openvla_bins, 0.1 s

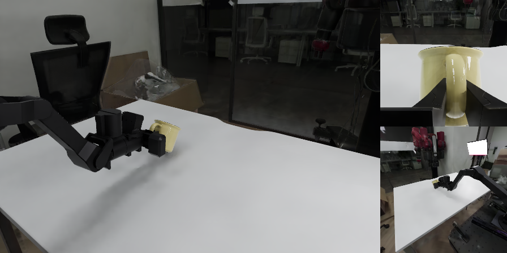R -115 21 825, 53 -22 82, 85 21 -49, 9. Camera 451, -2 -91 -42

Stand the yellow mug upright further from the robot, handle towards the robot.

125 130 125 128 128 128 25
